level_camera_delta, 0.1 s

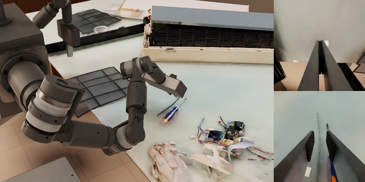R 155 837 1200, 39 76 52, 80 0 -61, 22. L -334 848 1555, -4 100 -2, 58 0 -82, 0. Camera 898, 0 57 82, 100 0 0

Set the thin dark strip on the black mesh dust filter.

R500506500500499500500 L500500500500500500500
